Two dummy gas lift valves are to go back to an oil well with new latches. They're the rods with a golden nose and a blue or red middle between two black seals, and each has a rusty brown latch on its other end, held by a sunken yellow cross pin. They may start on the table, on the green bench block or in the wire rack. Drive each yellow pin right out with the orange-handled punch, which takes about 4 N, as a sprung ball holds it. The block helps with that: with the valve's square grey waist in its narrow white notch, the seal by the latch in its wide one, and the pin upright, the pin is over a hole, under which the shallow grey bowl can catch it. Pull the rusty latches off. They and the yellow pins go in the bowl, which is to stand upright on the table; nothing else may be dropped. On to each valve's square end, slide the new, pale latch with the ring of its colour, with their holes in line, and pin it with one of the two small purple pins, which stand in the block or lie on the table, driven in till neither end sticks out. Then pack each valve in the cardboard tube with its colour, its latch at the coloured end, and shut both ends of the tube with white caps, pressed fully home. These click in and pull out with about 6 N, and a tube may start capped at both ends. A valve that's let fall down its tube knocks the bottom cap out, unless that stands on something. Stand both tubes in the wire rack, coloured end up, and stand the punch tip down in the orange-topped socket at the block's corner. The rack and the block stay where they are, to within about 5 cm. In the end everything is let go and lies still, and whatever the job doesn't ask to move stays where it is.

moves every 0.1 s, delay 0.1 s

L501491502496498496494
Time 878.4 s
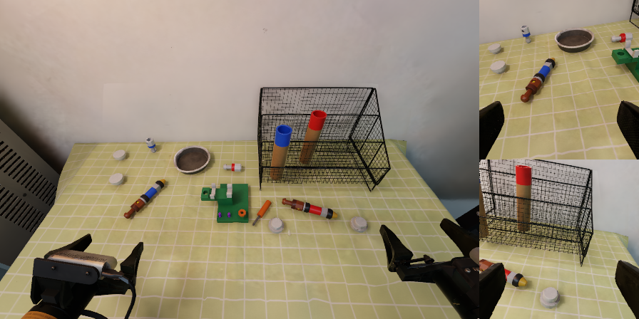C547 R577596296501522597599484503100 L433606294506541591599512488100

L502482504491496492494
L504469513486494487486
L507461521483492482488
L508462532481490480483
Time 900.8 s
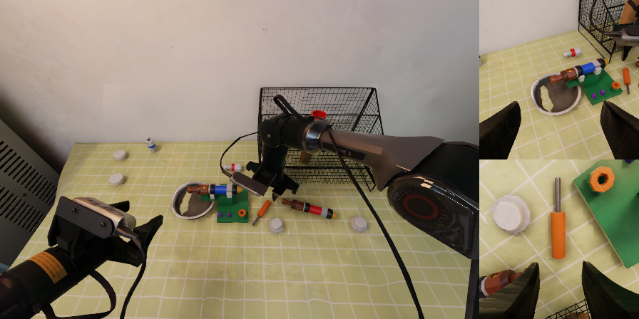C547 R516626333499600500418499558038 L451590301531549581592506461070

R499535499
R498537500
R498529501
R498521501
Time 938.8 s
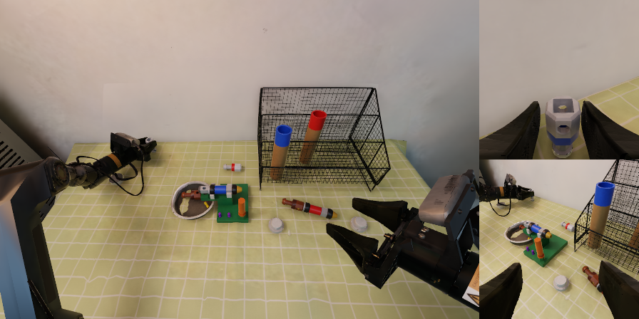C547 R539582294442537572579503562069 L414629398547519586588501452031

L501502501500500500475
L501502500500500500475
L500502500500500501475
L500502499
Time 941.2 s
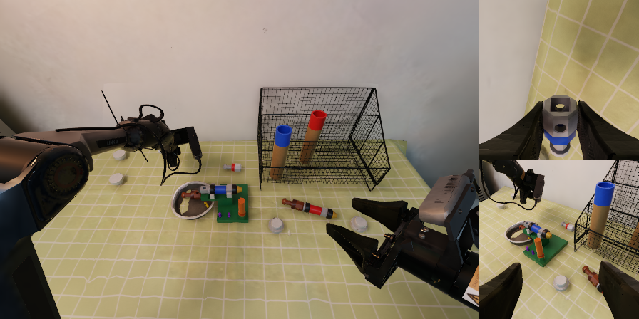C547 R539582294442537572579503562069 L441621376480579557523561424027

L535502421463512509490
L532496426465512503490
L529492432468512498490
L524490447475509495490
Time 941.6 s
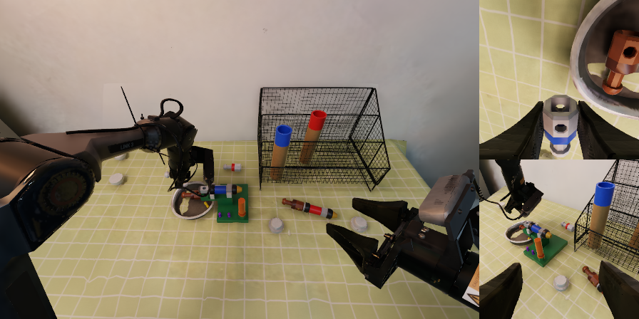C547 R539582294442537572579503562069 L451624349476595522506524403027

L521490459481507494490
L520497478490504495490
L519503492497502497490
L513501501
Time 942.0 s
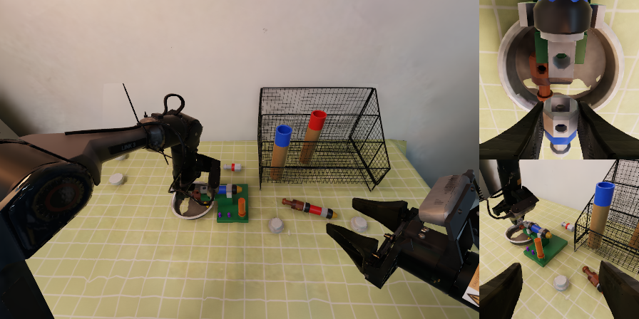C547 R539582294442537572579503562069 L458624336481598502499502400027

L507500504
L504498506502499499490
L503496506503498499490
L502496505503498499490
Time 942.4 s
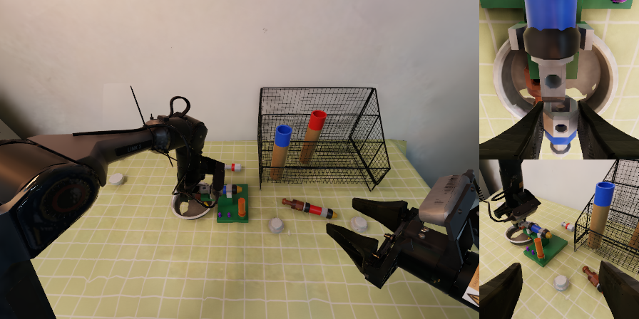C547 R539582294442537572579503562069 L460625335481598501498501400027

L502496505503499499490
L502496505
L501497504
L501497502
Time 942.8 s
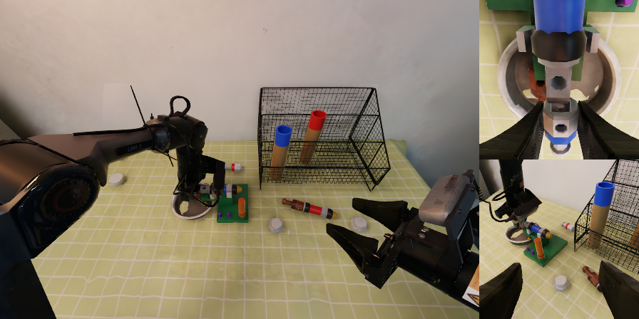C547 R539582294442537572579503562069 L460625336482598502499502400027

L500498501
L500498500
hold
hold
hold
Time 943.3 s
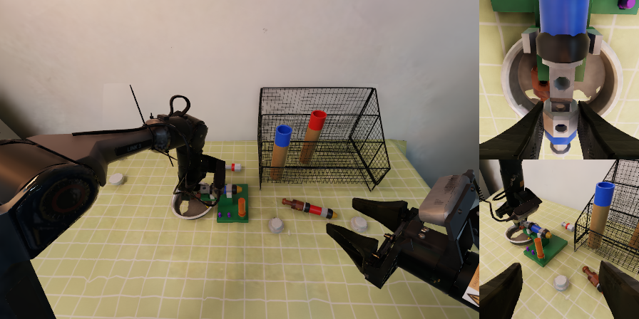C547 R539582294442537572579503562069 L461625336482598503499503400027

hold
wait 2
L501500499499500501508
L502499499499501502500
L502499499
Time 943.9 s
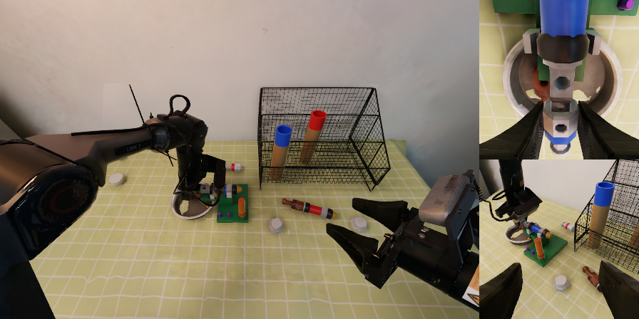C547 R539582294442537572579503562069 L461625336482598503499503400027

hold
hold
L498501499
L498502499
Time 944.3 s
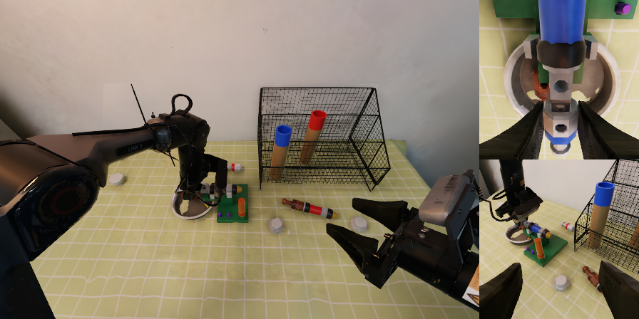C547 R539582294442537572579503562069 L462624336482598504498503400027

L499502499
L500502500
hold
hold
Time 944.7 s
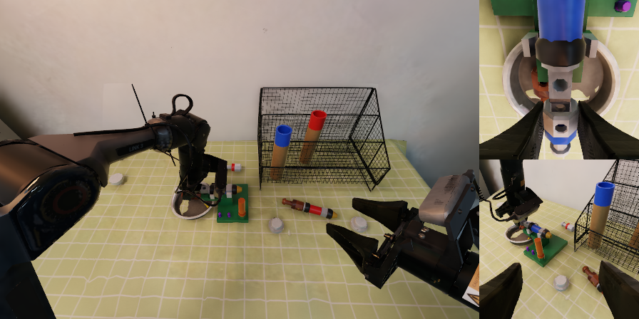C547 R539582294442537572579503562069 L461624336481598503498503400027

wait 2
L504500499
L507500499
L509500499
L510500500499499500500
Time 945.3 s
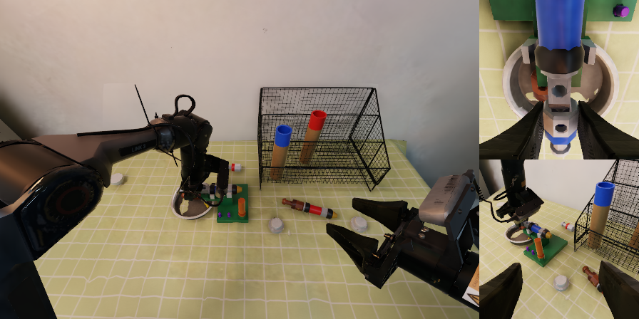C547 R539582294442537572579503562069 L463624336481598503498503400027

L506500500
L504500499
hold
hold
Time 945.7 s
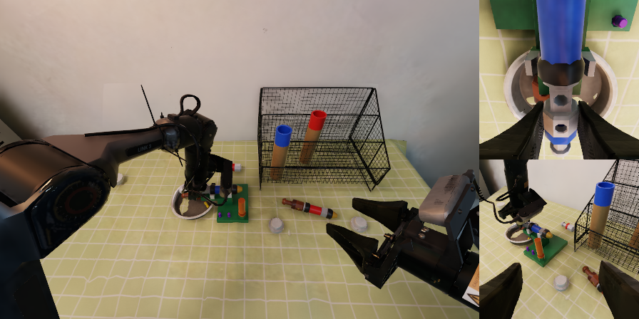C547 R539582294442537572579503562069 L465624336480598502498502400027

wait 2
L504500500
L508500500
L511500500
L512499500
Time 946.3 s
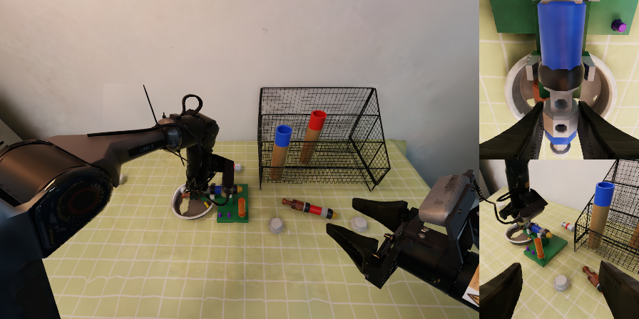C547 R539582294442537572579503562069 L466624336480598502498502400027

L511499499
L511499499
L508499499
L505500500
